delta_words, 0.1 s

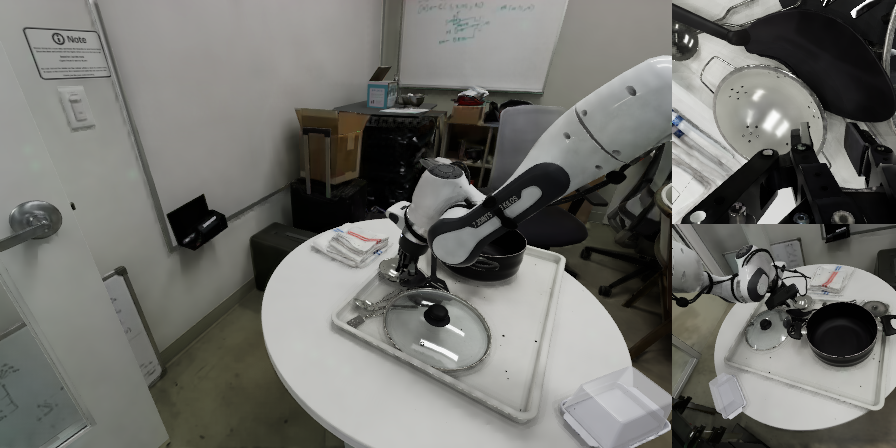R 171 536 726, -14 95 28, -3 27 -96, 30. Camera 593, 0 46 89, 100 1 0

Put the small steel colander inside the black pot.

R left 5 down 19 away 8 tipaway 1 close 1
